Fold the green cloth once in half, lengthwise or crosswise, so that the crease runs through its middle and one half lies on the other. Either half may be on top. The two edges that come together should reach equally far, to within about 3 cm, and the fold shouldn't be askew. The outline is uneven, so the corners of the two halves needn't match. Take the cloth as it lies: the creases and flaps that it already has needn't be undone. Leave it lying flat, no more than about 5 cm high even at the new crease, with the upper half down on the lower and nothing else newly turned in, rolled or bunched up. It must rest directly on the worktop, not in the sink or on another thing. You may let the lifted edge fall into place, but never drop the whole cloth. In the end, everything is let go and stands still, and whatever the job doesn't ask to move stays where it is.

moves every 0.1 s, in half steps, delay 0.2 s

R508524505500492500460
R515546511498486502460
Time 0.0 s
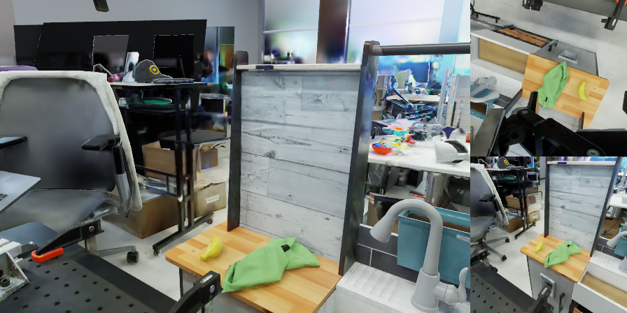C515 R464483385525597494411525538085e404397279

R525572516498478502460
R533588520498472504462
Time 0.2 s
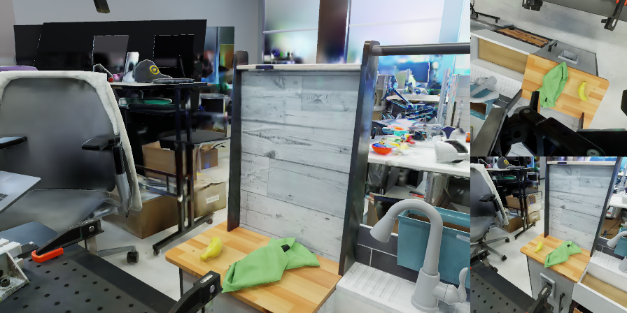C515 R464484385525597494411525538077e404397280

R540594521498470502471
R531568516500476502480
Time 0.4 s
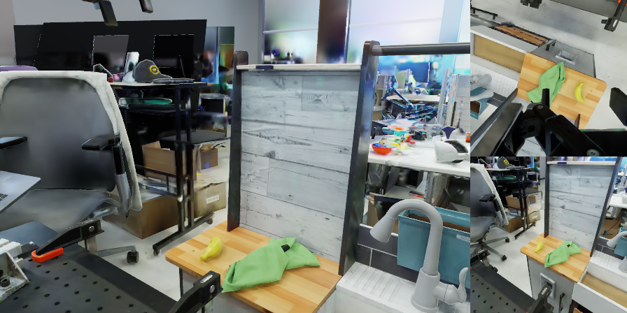C515 R465489386524597495409524533058e406396281

R531566518500476502490
R531568520500474500500
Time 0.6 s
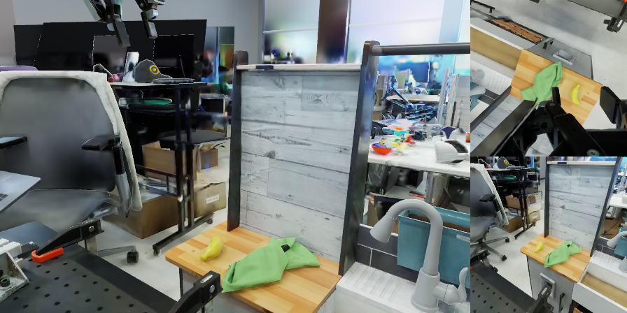C515 R468496387523597496407523527039e408396284

R536578522500470500500
R529562516498476500500
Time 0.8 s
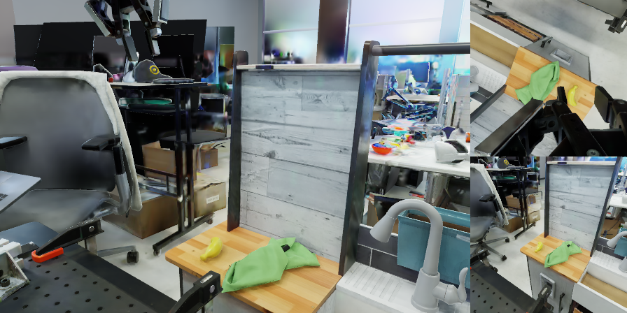C515 R469501388522597497405522522033e411395287

R531566518498476502500
R536570522500474502500
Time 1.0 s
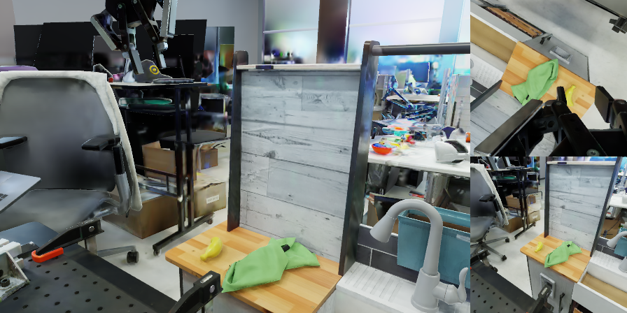C515 R471507390522598498404522516034e413395290

R540580523500470502500
R535564516500478500500
